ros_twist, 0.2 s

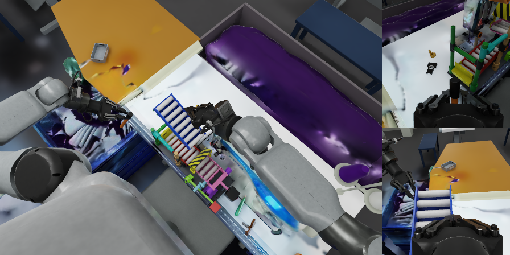R 367 238 299, -6 76 -64, 100 3 -5, 3. L 222 427 149, 55 -49 -68, -67 -74 0, 20. Camera 137 -34 1086, 24 25 -94, 73 -69 0

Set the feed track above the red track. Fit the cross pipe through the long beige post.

right_twist: {linear: {x: -0.043, y: -0.001, z: -0.131}, angular: {x: -0.21, y: -0.14, z: -0.01}}
right_gripper: {position: 0.000}
left_twist: {linear: {x: 0.000, y: 0.000, z: 0.000}, angular: {x: 0.00, y: 0.00, z: 0.00}}
left_gripper: {position: 0.000}
